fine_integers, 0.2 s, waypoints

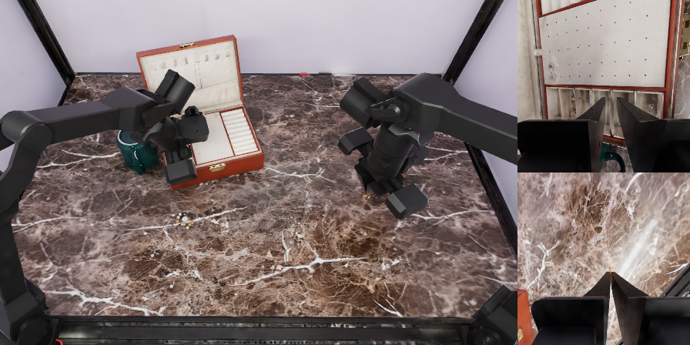R 253 -213 130, 0 0 -100, -89 -46 0, 0. L 401 183 66, 38 -11 -92, -90 -29 -34, 13. Camera -121 0 721, 58 1 -82, 2 -100 0
25283,-21279,13040,26796,-16333,-38,0,40123,18314,6621,-23383,17816,-5717,1293

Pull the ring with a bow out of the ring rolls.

25275,-21275,13034,26809,-16336,-13,0,39546,18607,7900,-23420,17740,-5747,1287
